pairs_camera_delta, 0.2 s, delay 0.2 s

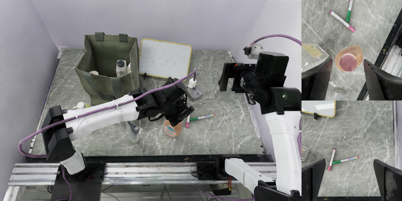R 310 -73 677, -5 -41 91, 100 -1 5, 88. L 110 53 722, 62 10 78, 43 78 -45, 58. Camera 852, 4 -51 -86

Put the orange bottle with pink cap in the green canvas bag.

R: position x=+0 y=+0 z=+0 rotation rx=+0.0 ry=-0.1 rz=+0.0 grip=-1 | L: position x=+3 y=+6 z=+9 rotation rx=+1.0 ry=+2.2 rz=+0.0 grip=-1
